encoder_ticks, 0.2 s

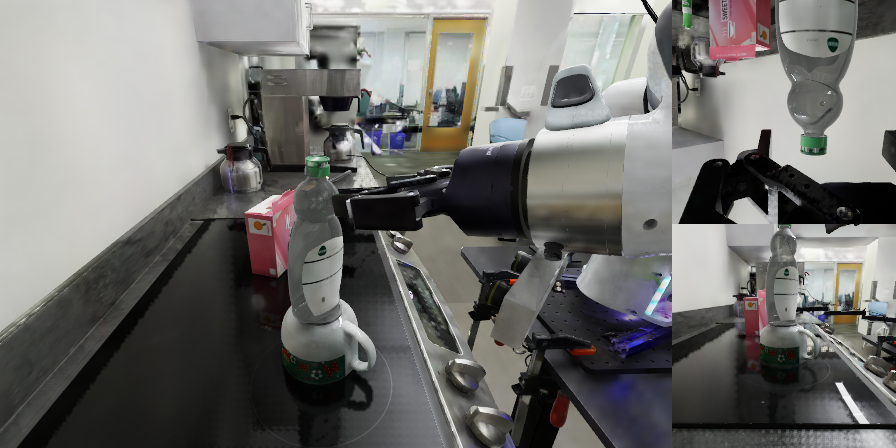R joints 42 8 2 -131 -82 101 137, 529 170 287, 68 -69 -25, 71 70 -1, 88. Camera 573 511 403, -3 -91 -40, -100 4 0
2526,2135,2070,554,1121,3194,3611,88

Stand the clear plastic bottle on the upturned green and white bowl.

2526,2138,2069,558,1119,3194,3614,88
